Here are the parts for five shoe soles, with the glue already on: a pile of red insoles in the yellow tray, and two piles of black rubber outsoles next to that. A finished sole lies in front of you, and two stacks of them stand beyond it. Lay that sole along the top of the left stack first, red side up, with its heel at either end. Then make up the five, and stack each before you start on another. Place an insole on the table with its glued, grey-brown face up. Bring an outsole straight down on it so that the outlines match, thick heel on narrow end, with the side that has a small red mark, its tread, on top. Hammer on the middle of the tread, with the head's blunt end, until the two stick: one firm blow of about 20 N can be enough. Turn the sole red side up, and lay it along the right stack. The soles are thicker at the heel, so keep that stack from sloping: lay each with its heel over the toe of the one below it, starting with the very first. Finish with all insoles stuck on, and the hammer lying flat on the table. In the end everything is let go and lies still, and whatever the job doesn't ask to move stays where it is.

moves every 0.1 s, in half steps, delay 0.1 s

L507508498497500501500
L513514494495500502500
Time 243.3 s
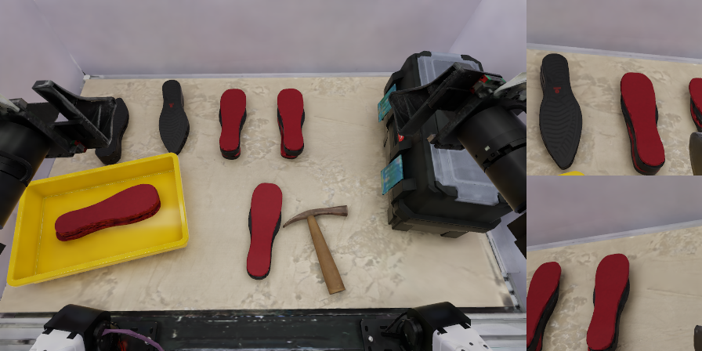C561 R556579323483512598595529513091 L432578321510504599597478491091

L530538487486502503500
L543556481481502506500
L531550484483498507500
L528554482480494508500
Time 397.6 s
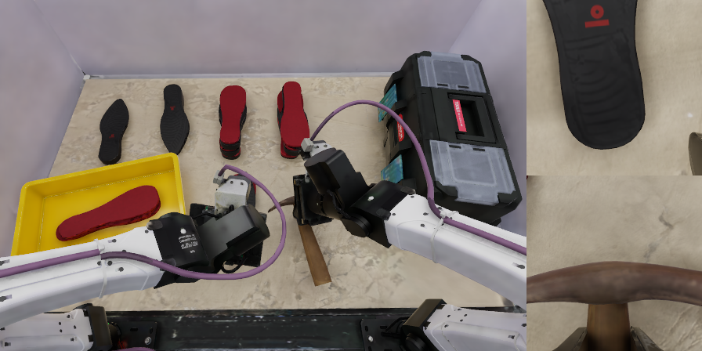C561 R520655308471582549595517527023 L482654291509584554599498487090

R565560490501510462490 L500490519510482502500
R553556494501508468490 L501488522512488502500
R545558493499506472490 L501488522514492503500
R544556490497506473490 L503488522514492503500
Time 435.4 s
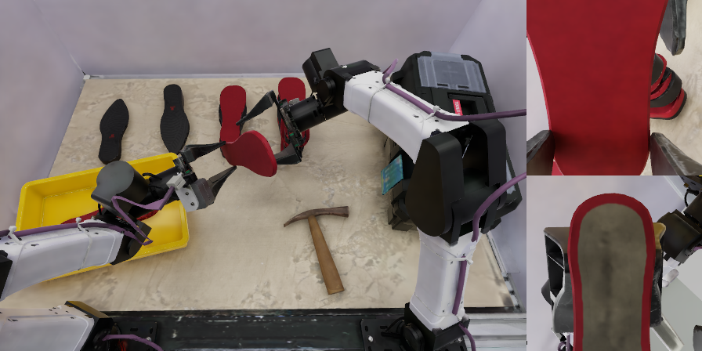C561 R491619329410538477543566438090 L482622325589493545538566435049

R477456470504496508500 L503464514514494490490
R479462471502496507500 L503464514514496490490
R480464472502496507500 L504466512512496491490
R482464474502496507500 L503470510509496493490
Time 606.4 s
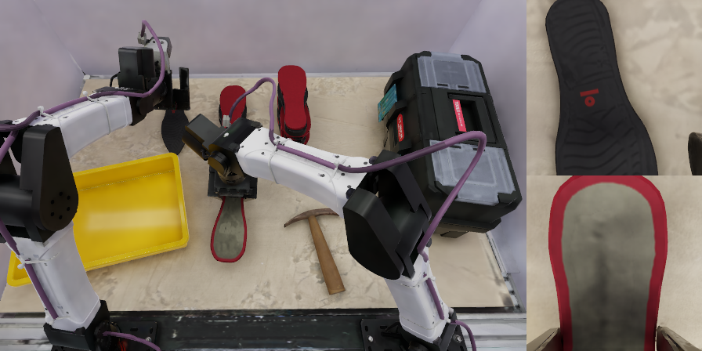C561 R481660320495595531600506497051 L435647391498559580600504499089

R521558512507504486490 L487530531481478493500
R521554512507504486490 L486530521481480493500
R522552510505504485490 L486526516483482494500
R523550508505504485490 L488518521488484493500
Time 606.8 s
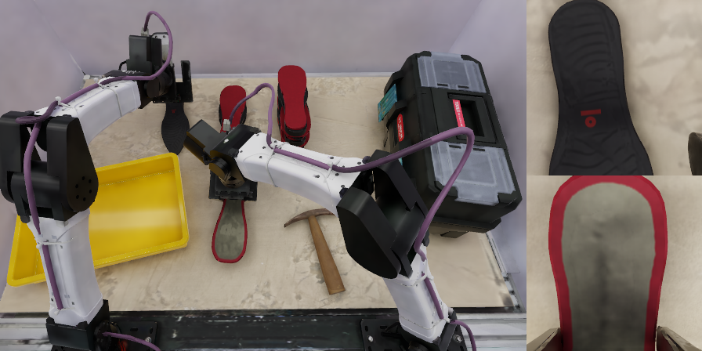C561 R481663321495595532600506497051 L434651396493566575600502507089

R523550506505504485490 L487516519489486494500
R524548504505504485490 L484516514489486494500
R524546504505504487490 L484512514491488497500
R524544504505504487490 L484512515492488497500
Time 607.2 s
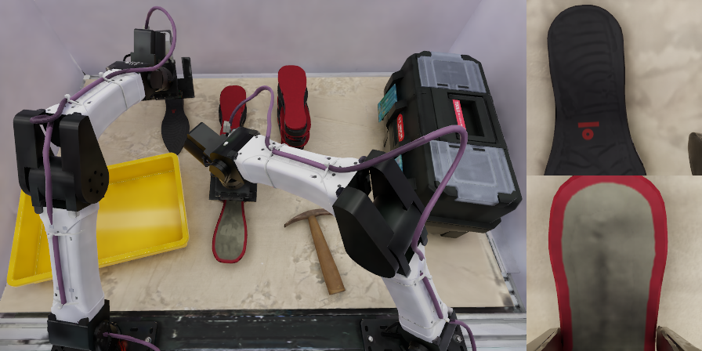C561 R481664321496594533600506497051 L434653399491569571599501511089

R523546506505504487490 L484512515492488497500
R523544506505504487490 L487512512495488496500
R523542506505504487490 L487510508495490496500
R526540505504504484490 L488508504497492497500
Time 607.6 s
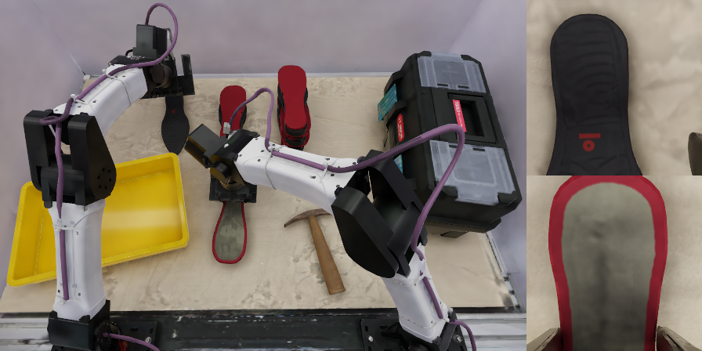C561 R481665321495594533600506497051 L434654400489571569599501514089

R526540503504504484490 L488502504499494497500
R526538503504504484490 L489500507
R526536505504504484490 L489500507
R524532504503504486490 L491500507
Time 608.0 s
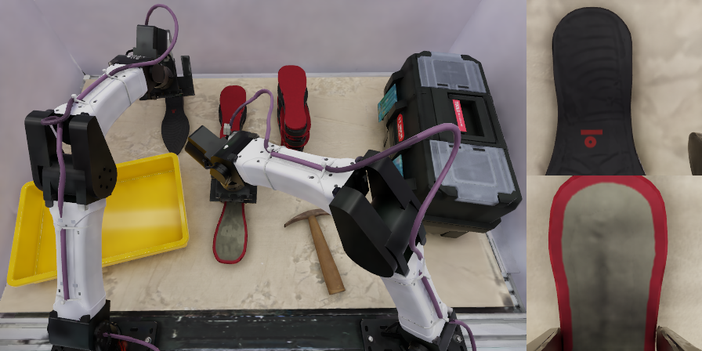C561 R482668321498594533600504496051 L433654400489572568599501516089

R516522502503502491490 L494502504
R510508502
R501496503
R497492503
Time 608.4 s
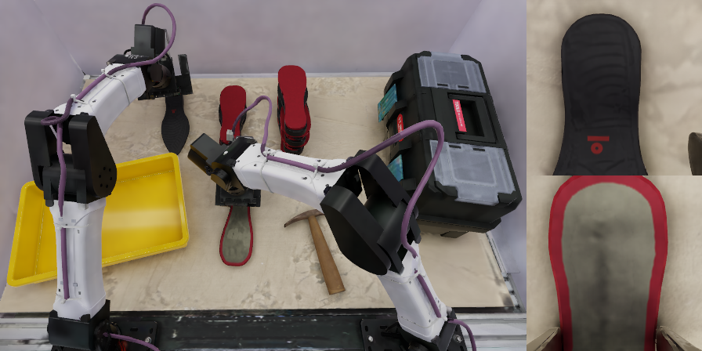C561 R484671321503594534600498496051 L432654401488572568598500517089

R497492503
R497492503
R497494503
R497494503
R497494503
R497494501
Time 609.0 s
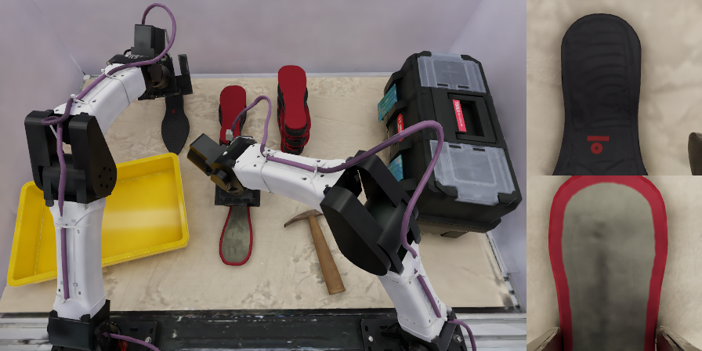C561 R484671322502594535600499496051 L432654401488572568598500517089

R501494498
R503494499
R503494499
R503494499498500499540
R503494499498500499540
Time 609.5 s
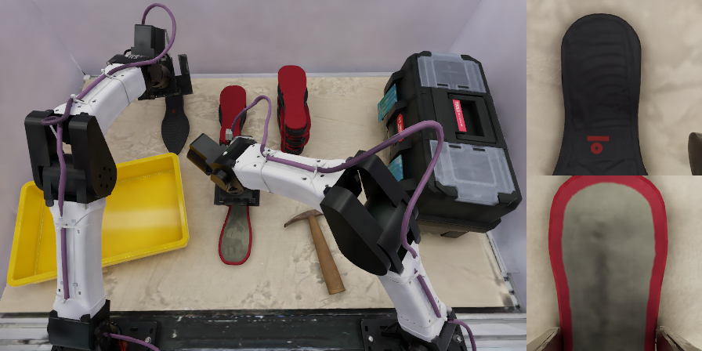C561 R484671322502594535600499496052 L432654401488572568598500517089

R503496499498500499538
R501496498
R500494500
R500494500
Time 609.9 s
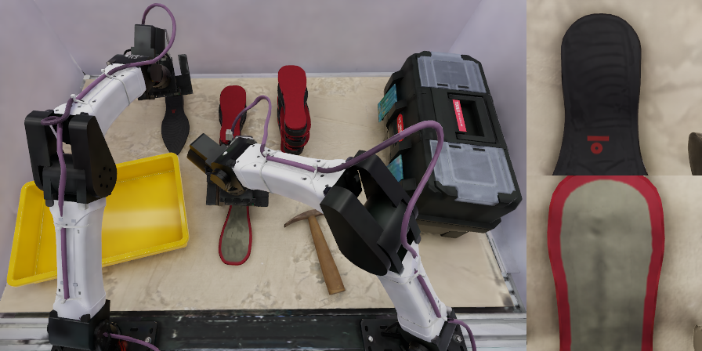C561 R484671322503594535600499496090 L432654401488572568598500517089

R497494501
R497490501 L499506502
R497486501 L499514502
R495472502 L499534502
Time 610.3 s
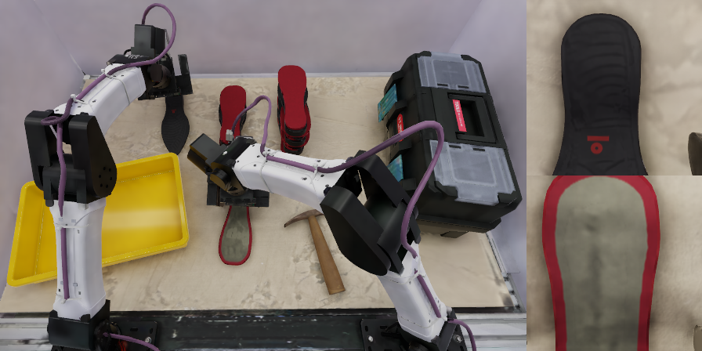C561 R485671321504594534600498496090 L432654401488572568598500517089

R494460504 L499554502
R494440504 L499574502
R497428503 L499588497496498501500
R514428497502498505500 L498576499
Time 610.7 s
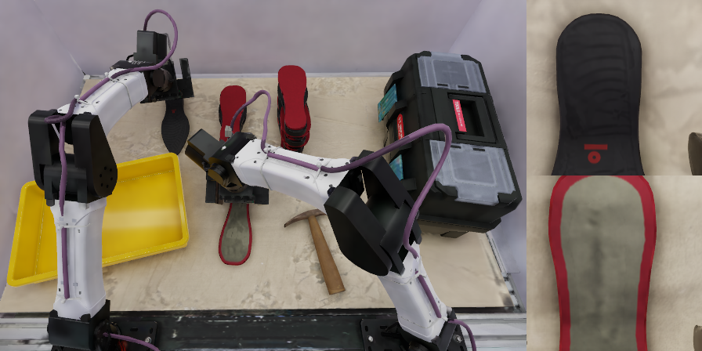C561 R484665322503594534600498496090 L432661401488572568598500517089

R531432490503494503500 L498556499
R559452479504490501500 L497532501
R581474470504484499500 L499516502
R580496472503484497500 L498514499
